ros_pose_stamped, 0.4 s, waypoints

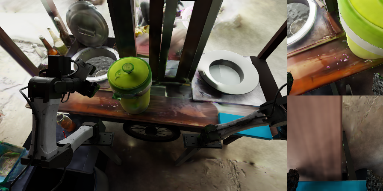R 56 -716 14, 1 16 -99, -99 17 2, 77. L 165 272 324, 63 -20 -75, -46 -88 -15, 90. Camera -251 -3 855, 55 4 -83, 3 -100 -3
right_pose: {position: {x: 0.0562, y: -0.7162, z: 0.0143}, orientation: {x: -0.643, y: 0.761, z: 0.057, w: 0.055}}
right_gripper: {position: 0.0772}
left_pose: {position: {x: 0.1651, y: 0.2720, z: 0.3238}, orientation: {x: 0.901, y: -0.247, z: 0.355, w: 0.016}}
left_gripper: {position: 0.0898}

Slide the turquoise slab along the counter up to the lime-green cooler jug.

right_pose: {position: {x: 0.0701, y: -0.6814, z: 0.0237}, orientation: {x: -0.644, y: 0.761, z: 0.054, w: 0.058}}
right_gripper: {position: 0.0784}
left_pose: {position: {x: 0.1314, y: 0.2419, z: 0.3551}, orientation: {x: 0.859, y: -0.339, z: 0.382, w: 0.030}}
left_gripper: {position: 0.0887}
